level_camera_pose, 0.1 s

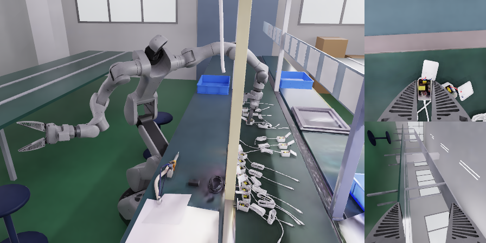R -754 556 1138, -78 -18 -60, 6 -98 21, 119. L 499 790 1885, -15 99 4, 23 0 97, 35. Base. Head 32 44. Camera 822, 0 39 92, 100 0 0
R311639534422482440506402521119 L625697721485599504523500597035 B500500500 E500500

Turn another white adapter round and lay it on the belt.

L625695721485599504523500597028 E500499
